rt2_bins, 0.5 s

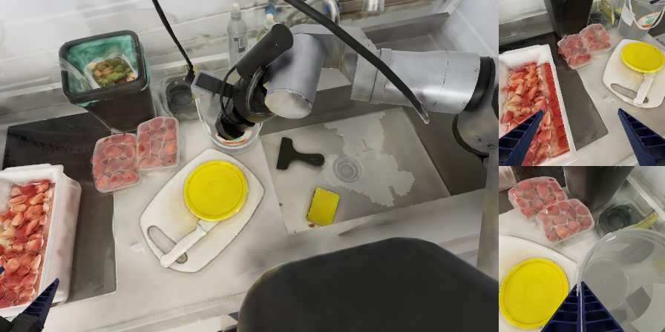R 494 29 359, 33 49 -81, 86 -50 4, 4. L 243 409 392, 74 -33 -58, -40 -92 1, 103. Camera 143 36 917, 38 -9 -92, -22 -97 0

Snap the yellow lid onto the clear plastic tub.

0 126 126 141 128 128 129 37 128 128 128 128 128 128 0
